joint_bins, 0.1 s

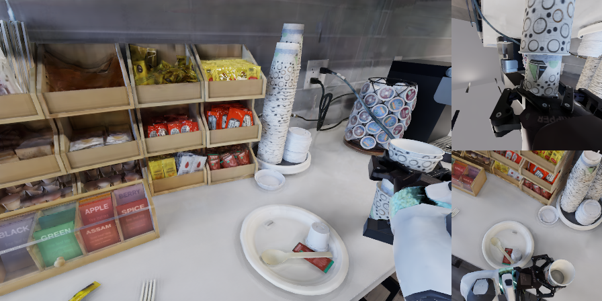R joints -60 -79 108 -150 -26 146 128, 466 16 186, 56 -83 2, 83 56 -3, 82. Camera 277 549 416, 79 -39 -48, -43 -90 2

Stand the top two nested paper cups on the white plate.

129 128 126 127 128 129 128 238
